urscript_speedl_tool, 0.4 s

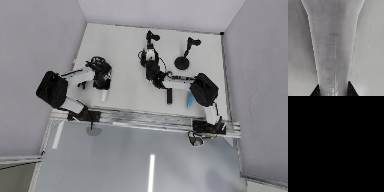R 40 767 588, -5 4 100, -100 0 -5, 56. L -251 958 419, 2 100 3, 100 -1 -9, 32. Camera 986, 1 94 35, 100 -1 0

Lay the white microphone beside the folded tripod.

speedl(in_tool([0.003, 0.000, 0.002, 0.00, 0.00, -0.02]), a=5) # right
rq_move(103) # right
speedl(in_tool([0.003, 0.002, -0.001, 0.01, 0.00, 0.02]), a=5) # left
rq_move(255) # left
